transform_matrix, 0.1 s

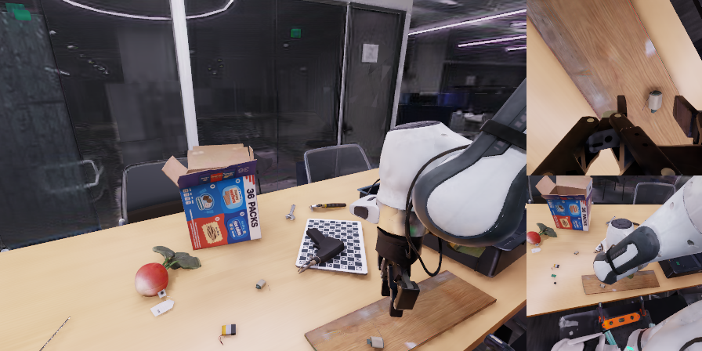R 332 72 101, -3 -3 -100, -80 60 1, 50. Camera 106 480 506, 83 -46 -32, -49 -87 -2
matrix: -0.601 -0.799 -0.033 0.332 -0.798 0.602 -0.028 0.072 0.042 0.009 -0.999 0.101; gripper: 0.050

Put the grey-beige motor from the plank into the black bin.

matrix: -0.594 -0.805 -0.005 0.332 -0.805 0.594 -0.006 0.092 0.007 0.000 -1.000 0.101
